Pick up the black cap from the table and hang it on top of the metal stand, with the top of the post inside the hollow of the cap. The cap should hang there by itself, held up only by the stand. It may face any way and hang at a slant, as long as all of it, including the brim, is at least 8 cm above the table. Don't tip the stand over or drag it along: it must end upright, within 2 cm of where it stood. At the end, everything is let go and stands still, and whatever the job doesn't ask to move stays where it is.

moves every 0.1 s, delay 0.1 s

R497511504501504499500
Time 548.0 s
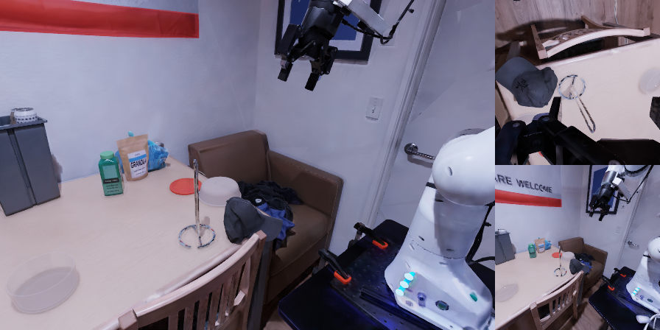C525 R529526400472596493422473444087e643480334

R493522508501507497500
R489534513502511496500
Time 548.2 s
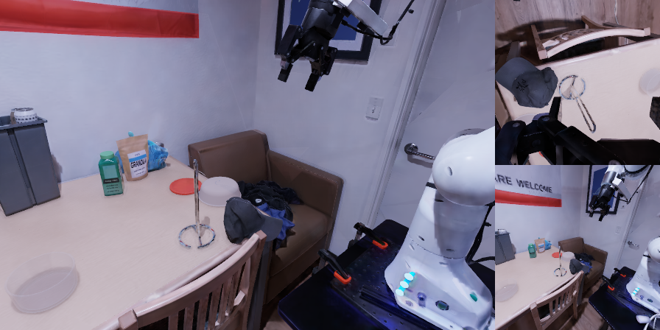C525 R529527400472596493421473444087e643480334

R487542518502514494500
R488543520503515494500
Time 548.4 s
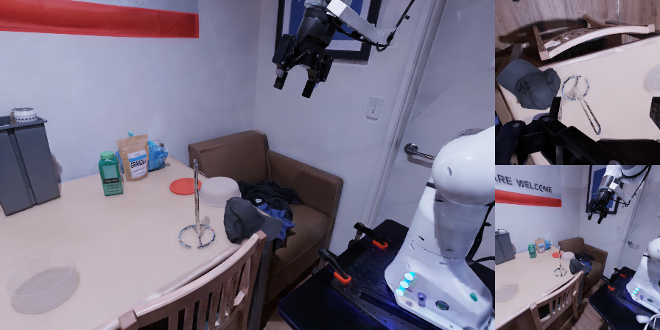C525 R527532401473596495419474448087e642479334

R488543522503516493500
R489543522504516493500
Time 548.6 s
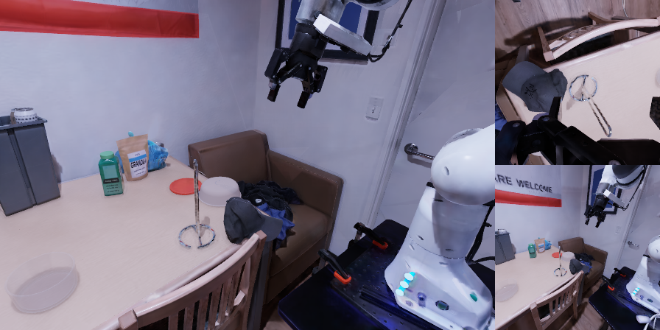C525 R525539403475597497415477454087e638477335

R488542522504516493500
R488543523504516493500
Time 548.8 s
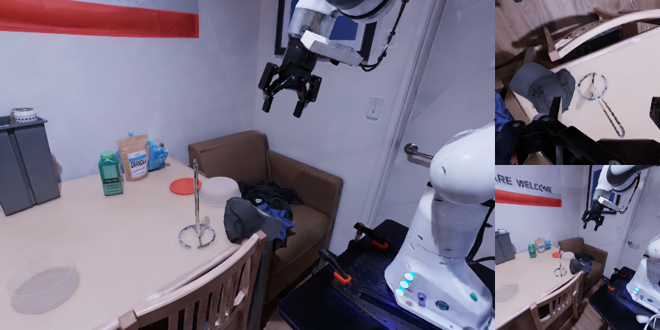C525 R523545406478598499411480460087e634476335

R488543523504517493500
R488543523504516494500
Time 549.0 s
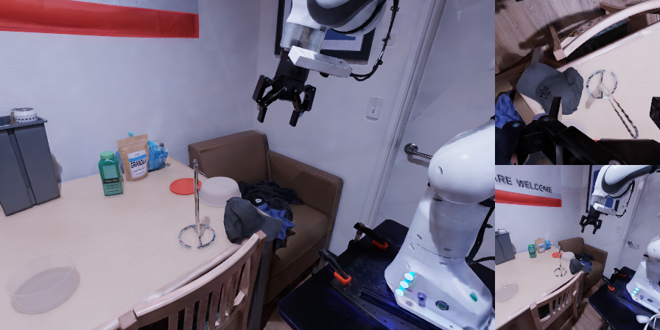C525 R521552408482598502407483466087e630474337

R487544523504516494500
R487544522503516493500
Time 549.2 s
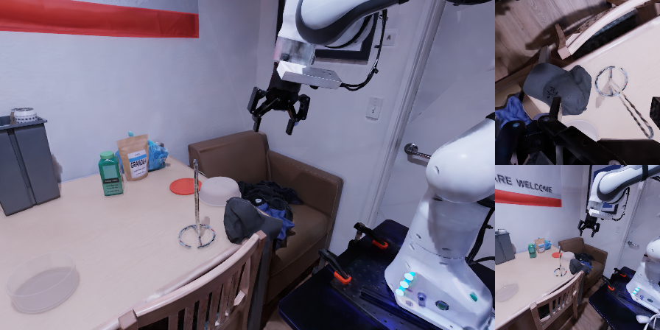C525 R520558411485599505405486473087e626473339

R486544522503516493500
R485544522503516493500
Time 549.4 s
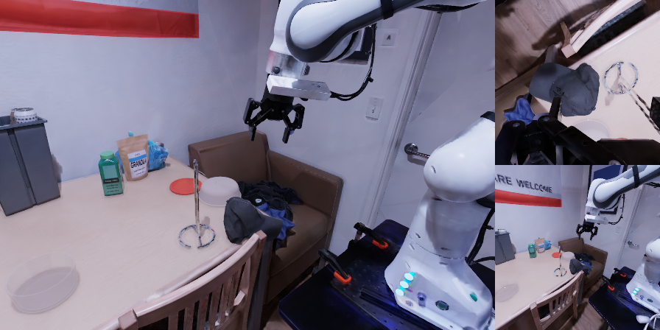C525 R518565413488599507402490480087e621471341

R484543522503516494500
R483542522503516494500
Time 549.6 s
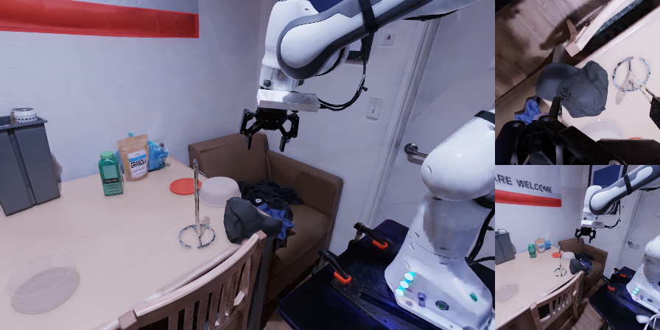C525 R517572416493599509401494488087e615470345

R481541522502516494500
R480542522502516495500
